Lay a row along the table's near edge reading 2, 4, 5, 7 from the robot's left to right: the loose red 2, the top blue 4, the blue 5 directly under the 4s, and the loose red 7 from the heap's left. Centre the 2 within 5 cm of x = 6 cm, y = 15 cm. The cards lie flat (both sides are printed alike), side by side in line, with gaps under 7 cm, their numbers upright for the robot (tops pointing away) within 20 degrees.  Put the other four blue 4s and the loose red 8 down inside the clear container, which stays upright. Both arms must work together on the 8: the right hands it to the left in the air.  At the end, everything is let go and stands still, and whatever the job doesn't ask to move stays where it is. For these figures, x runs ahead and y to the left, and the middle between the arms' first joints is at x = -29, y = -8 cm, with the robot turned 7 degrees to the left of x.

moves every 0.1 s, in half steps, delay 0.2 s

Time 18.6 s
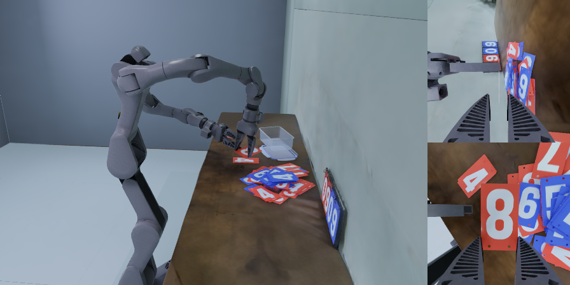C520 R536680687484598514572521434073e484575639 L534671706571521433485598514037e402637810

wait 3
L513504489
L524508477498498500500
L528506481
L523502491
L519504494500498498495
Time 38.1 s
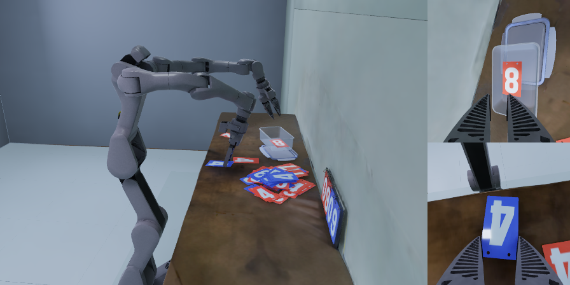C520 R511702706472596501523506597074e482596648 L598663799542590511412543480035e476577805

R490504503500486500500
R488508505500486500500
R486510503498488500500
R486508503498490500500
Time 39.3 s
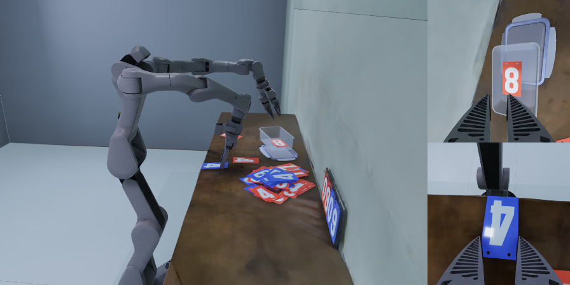C520 R506705709472596496505506600074e480599655 L598663799542590511412543480035e476577805

R498502496
R498504498
hold
Re503496492
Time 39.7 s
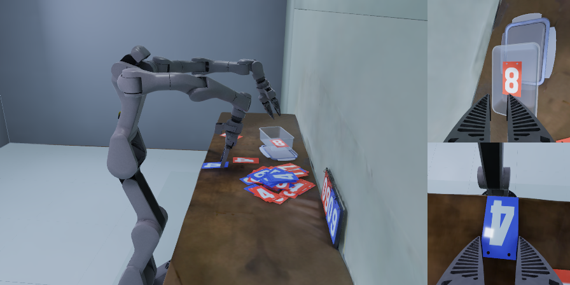C520 R506704709473596495504506600074e481599656 L599663799542590511412543480035e476577805

Re503496492
Re503496492
Re503496490
Re503496490
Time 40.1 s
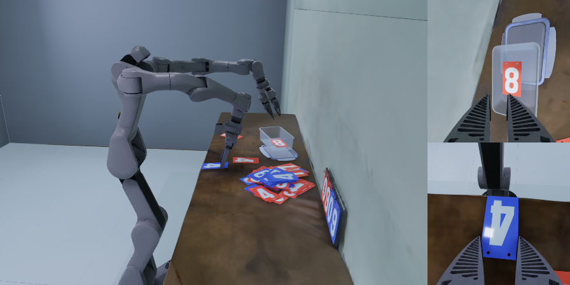C520 R506705709472596495504506600074e480599656 L599663799542590511412543480035e476577805

R502504502500502498500e502494498
R502510502e500502500
R506510499
R504512500
R496510500
R494510501
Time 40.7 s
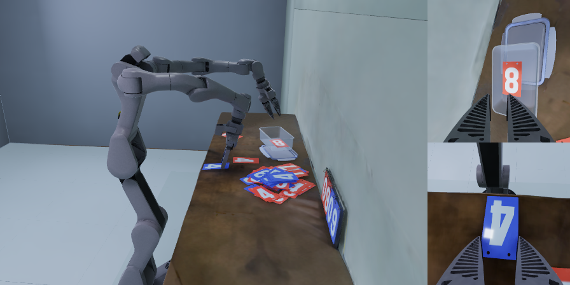C520 R507706709474596495505506600074e480600656 L599663799542590511412543480035e476577805

R496512500
R498512500
R496508498498500500514
R494504501498500500514
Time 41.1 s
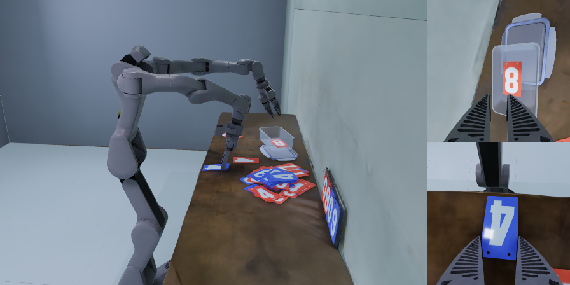C520 R507708709474596495505506600074e479602657 L599663799542590511412543480035e476577805

R500500498500500500509
R504500496
R504500496
hold
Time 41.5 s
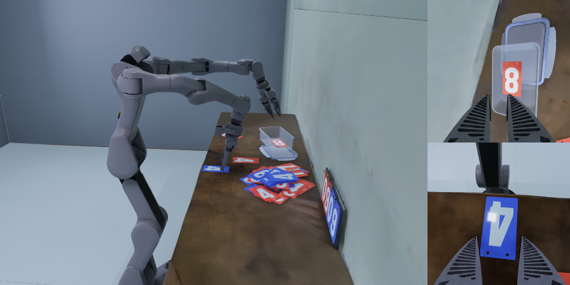C520 R506708709473596495505506600086e479603658 L599663799542590511412543480035e476577805

hold
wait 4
R502482496498502500500
R503462494
R519458486500520498500
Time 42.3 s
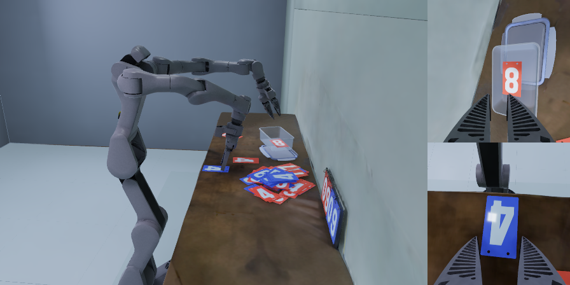C520 R506708709473596495505507600086e480601657 L599663799542590511412543480035e476577805

R528468481500536498500
R537474468498542498500e514452446
R537480468500542498500
R535480472500542500500
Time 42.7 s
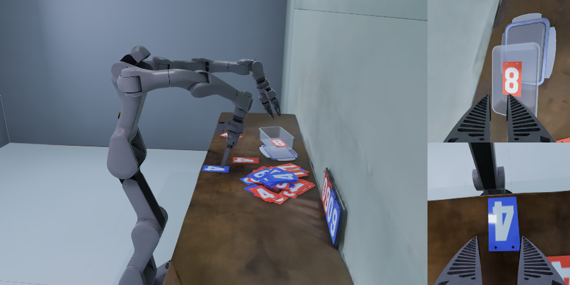C520 R509702706472596498520508598086e483592650 L599663799542590511412543480035e476577805

R535480470500542500500
R531484469500542498500
R533482468498542498500
R535480466498542500505
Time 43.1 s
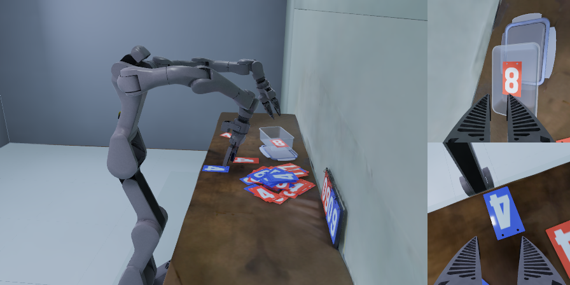C520 R514699701472596505544508589086e484586642 L599663799542590511412543480035e476577805

R535482466500542500505
R535482466500542498500
R535480466500540498500
R537480466500540498500
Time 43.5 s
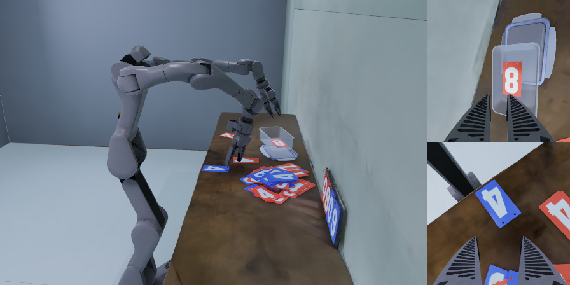C520 R521696695475596513571509570090e483579632 L599663799542590511412543480035e476577805

R536482464498542500500
R536480462498542500500
R538480462500542498500
R536482464500542498500
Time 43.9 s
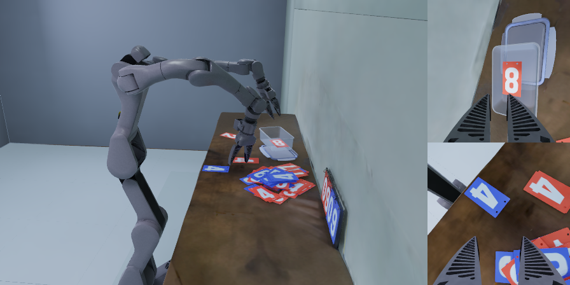C520 R527693690479596518586509550090e482575627 L599663799542590511412543480035e476577805

R532482464498540500500
R531486467498540500505
R531490469500542500505
R529492467500542500500
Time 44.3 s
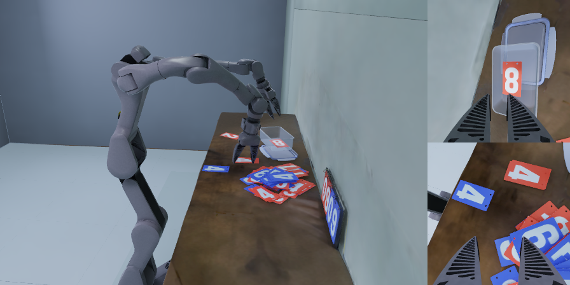C520 R534690684485596523597510524090e481571621 L599663799542590511412543480035e476577805

R528494465500540500500
R531496467500540500500e491506475
R531498467498542500500
R525506467500542502500
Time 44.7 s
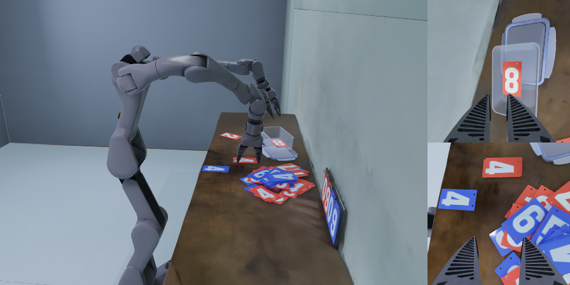C520 R542688677493596527599510492094e479569616 L599663799542590511412543480035e476577805

R525508469500540502500
R529508469500540502500
R529510467500540500500
R528514465500542500500
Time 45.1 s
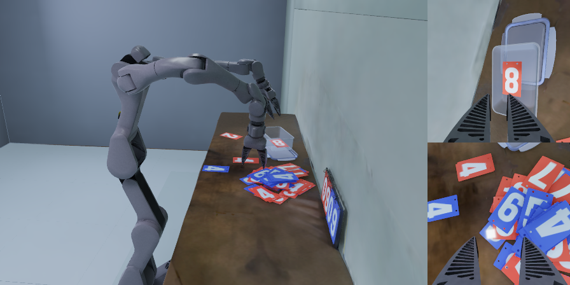C520 R547689671499596527594510467094e478571613 L599663799542590511412543480035e476577805

R526516465500542502500e497534486
R525518467500536502500e499536488
R514524466500532504500
R514516476502526502500
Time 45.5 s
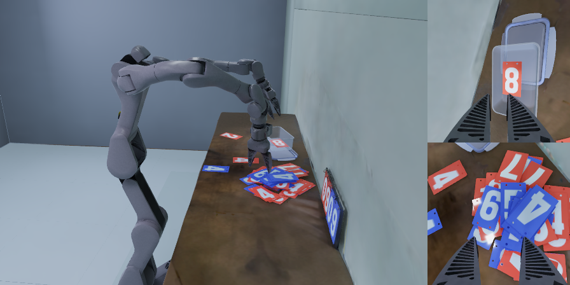C520 R556691663509596526579510439094e477575611 L599663799542590511412543480035e476577805

R509510487500514500500
R505508489500512502500
R507508493502514502500
R507508493500512500500
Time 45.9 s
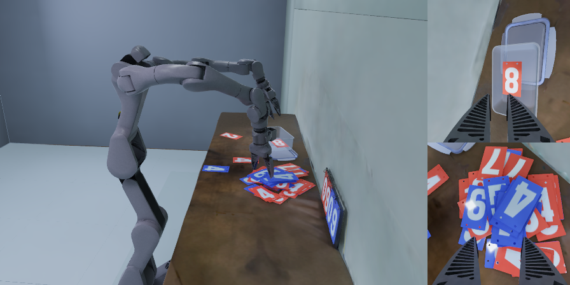C520 R559693658512596525568510428094e477579610 L599663799542590511412543480035e476577805

R503508494500510500500
R503506494500510502500
R503506494500510502500
R504506496500510500500
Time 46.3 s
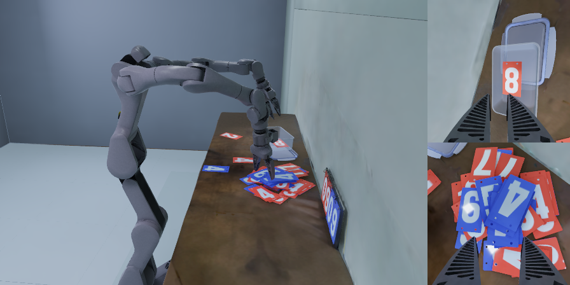C520 R561695656514596524562510423094e477580610 L599663799542590511412543480035e476577805

R502506496502508502500
R500504498
hold
R496502504
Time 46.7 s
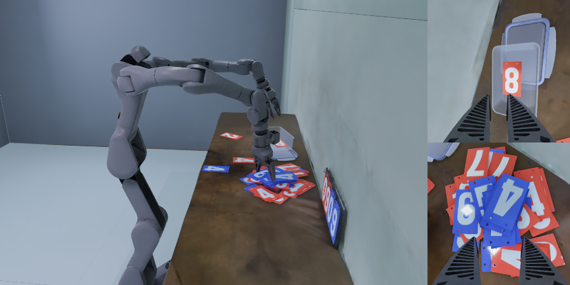C520 R562695655515596524558511419094e477581610 L599663799542590511412543480035e476577805

R496502502
R496500502
hold
hold
hold
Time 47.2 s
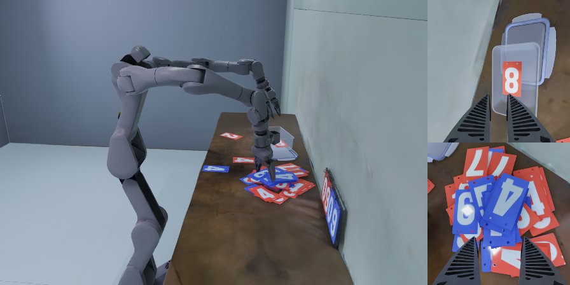C520 R562696655515596524558512419094e477582610 L599663799542590511412543480035e475578806

hold
R500512502498500498500 L481500476497506494500
R500524504 L465498452495512487500
R501522506 L464504466497508488500
R502516504 L461508470499508490500
R502512502 L457502454497512486500
R502512502500500498500 L450504451496512484500
